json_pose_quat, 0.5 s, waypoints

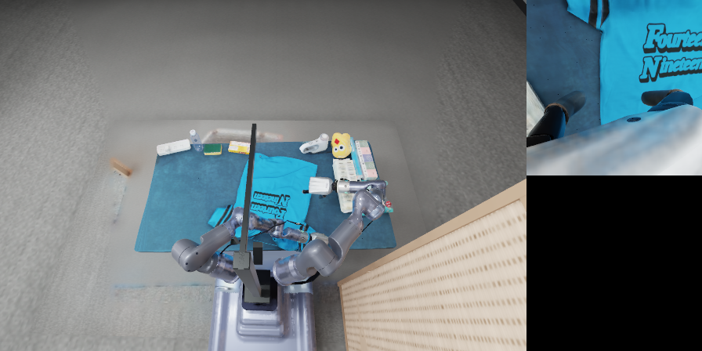R 373 -256 210, 4 17 -99, 22 96 17, 63, tips 13 79 139, 5 134 153, -5 80 82, -21 78 76, -36 78 70. L 174 -281 12, 15 7 -99, -22 -97 -10, 17, tips -11 96 120, 6 112 148, 12 75 84, 26 81 77, 40 82 66. Camera -178 -50 1375, 49 3 -87, 3 -100 -2
{"right": {"position": [0.373, -0.256, 0.210], "rotation": [0.009, 0.111, 0.990, 0.086], "gripper": 0.063, "thumb": [0.013, 0.079, 0.139], "index": [0.005, 0.134, 0.153], "middle": [-0.005, 0.080, 0.082], "ring": [-0.021, 0.078, 0.076], "little": [-0.036, 0.078, 0.070]}, "left": {"position": [0.174, -0.281, 0.012], "rotation": [0.042, -0.990, 0.112, -0.072], "gripper": 0.017, "thumb": [-0.011, 0.096, 0.120], "index": [0.006, 0.112, 0.148], "middle": [0.012, 0.075, 0.084], "ring": [0.026, 0.081, 0.077], "little": [0.040, 0.082, 0.066]}}

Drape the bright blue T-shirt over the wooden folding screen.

{"right": {"rotation": [0.009, 0.112, 0.990, 0.085], "gripper": 0.061, "index": [0.005, 0.135, 0.153]}, "left": {"position": [0.176, -0.280, 0.007], "rotation": [0.043, -0.989, 0.116, -0.075], "gripper": 0.000, "thumb": [-0.012, 0.099, 0.114], "index": [0.006, 0.106, 0.145]}}
